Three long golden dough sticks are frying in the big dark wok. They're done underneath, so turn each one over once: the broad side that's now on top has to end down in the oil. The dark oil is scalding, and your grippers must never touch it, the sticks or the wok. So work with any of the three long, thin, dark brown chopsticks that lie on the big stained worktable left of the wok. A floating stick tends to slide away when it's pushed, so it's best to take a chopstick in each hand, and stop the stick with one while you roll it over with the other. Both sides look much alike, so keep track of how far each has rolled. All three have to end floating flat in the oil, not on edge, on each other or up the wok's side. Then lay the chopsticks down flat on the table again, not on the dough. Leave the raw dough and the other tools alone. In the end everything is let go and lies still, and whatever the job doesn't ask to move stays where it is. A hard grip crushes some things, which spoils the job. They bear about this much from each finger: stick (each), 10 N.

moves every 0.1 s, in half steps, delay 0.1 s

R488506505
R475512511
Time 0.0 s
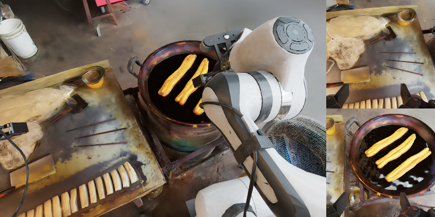C557 R542629358486587548595498531090e570588209 L395630310485588546595500531089e456587172

R438532527500496500460
R403548545500492500460
R365572557498482500460
R340588563496472500460
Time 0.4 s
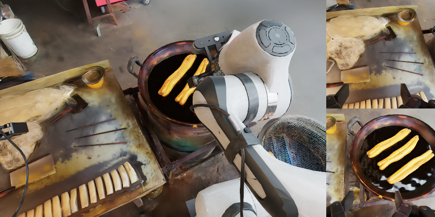C557 R535633361486587548594496534067e570584212 L395630310485588546595500531089e456587172

R331602559492458500470
R327610555490448497480
R333612545490436495491
R340610539490428495500
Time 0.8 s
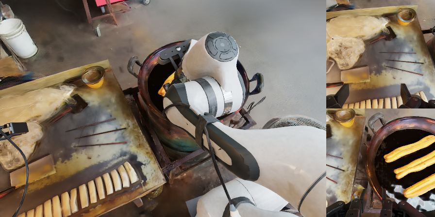C557 R511648367479588542584495553029e571571231 L395630310485588546595500531089e456587172

R352606530490424495500
R362604524490424495500
R371606513492424494500
R378608505494424494500
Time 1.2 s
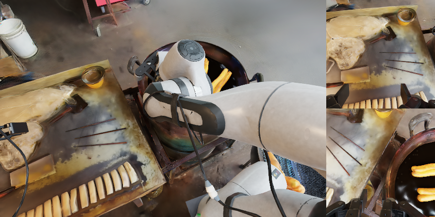C557 R488668368467591524553497585029e565562259 L395630310485588546595500531089e456587172

R380618489494424494500
R381626477494424494500
R388638462496432494500
R392646452498438494500
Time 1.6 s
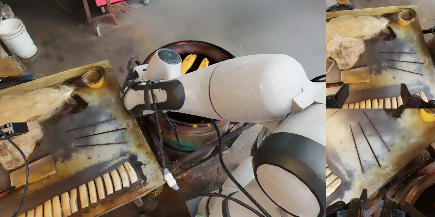C557 R474684362464593507519500598029e554561276 L395630310485588546595500531089e456587172

R409638447500454494500
R423628446502468496500
R442594459502482498500
R458564472504492500500
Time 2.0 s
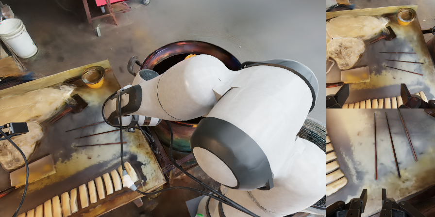C557 R462705352466594497495502600029e536565286 L395630310485588546595500531089e456587172

R472530490
R482506503
R486494507
R487490509
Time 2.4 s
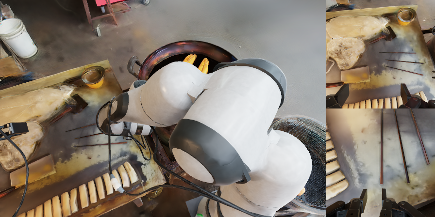C557 R459712348468595496492502600029e529567288 L395630310485588546595500531089e456587172

R488492507
R490492507
R490494505
R494496502
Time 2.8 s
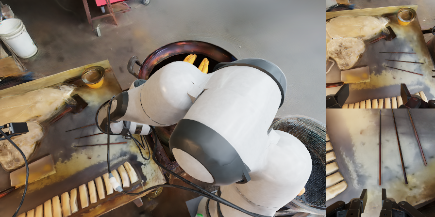C557 R458712349467594497493501600029e529567288 L395630310485588546595500531089e456587172

R496498500
hold
hold
hold
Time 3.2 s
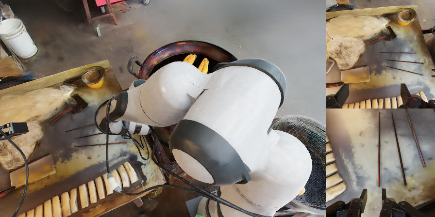C557 R457711350466594498493500600029e529567288 L395630310485588546595500531089e456587172

hold
R494510500
R488520499
R474550501
R462580504
R458606508
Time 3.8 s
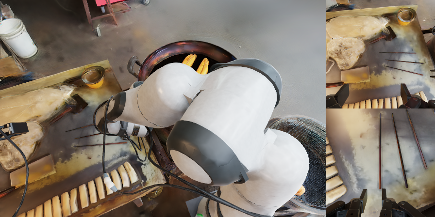C557 R455713348465593498493500600029e527569289 L395630310485588546595500531089e456587172

R459624514
R469622518
R475614521
R483586519
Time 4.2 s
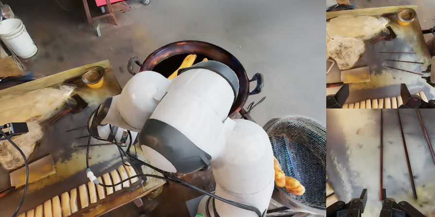C557 R450731347466594498492500600029e514577296 L395630310485588546595500531089e456587172

R487560517
R491536516
R493520512
R495512510
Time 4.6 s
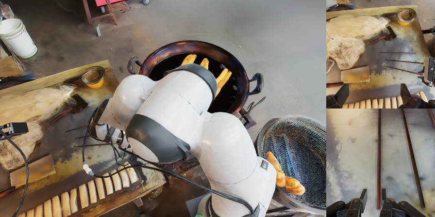C557 R449738348467594498493500600029e509583301 L395630310485588546595500531089e456587172

R498510508
R498510508
R498512508
R498512508
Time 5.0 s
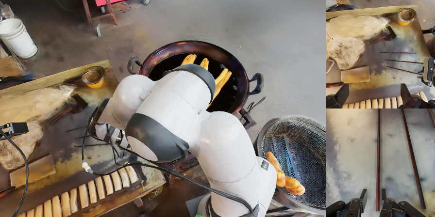C557 R449739349466594498493500600029e508584302 L395630310485588546595500531089e456587172

R500512508
R500512508
R499510510
R497510510
